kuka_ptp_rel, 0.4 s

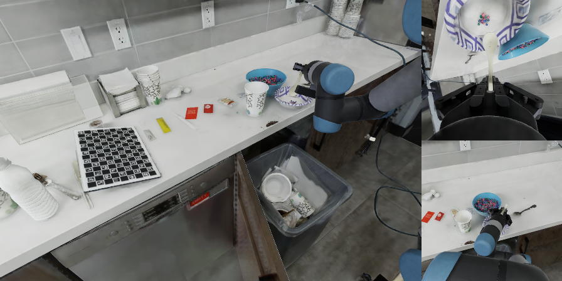R joints -205 -58 114 -218 -101 -160, 677 -215 137, 77 -56 -31, 63 72 28, 11. Camera 158 505 507, 66 -37 -65, -53 -85 -6

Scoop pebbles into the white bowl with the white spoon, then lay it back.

PTP_REL {A1 -0.33, A2 -4.31, A3 -3.71, A4 18.13, A5 -3.40, A6 10.10}
GRIP(0.0)
